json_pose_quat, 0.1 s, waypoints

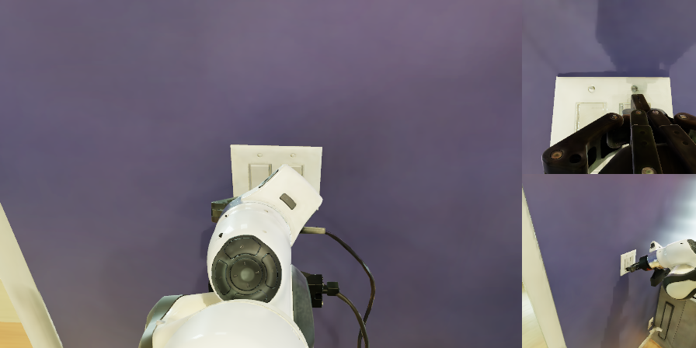R 590 -121 344, 80 -16 -57, 20 98 0, 1. Camera -98 -18 1077, 71 -11 -70, -17 -98 -2
{"arm": {"position": [0.590, -0.121, 0.344], "rotation": [0.460, 0.089, 0.882, -0.047], "gripper": 0.001}}

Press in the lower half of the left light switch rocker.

{"arm": {"position": [0.582, -0.119, 0.345], "rotation": [0.460, 0.090, 0.882, -0.046], "gripper": 0.000}}
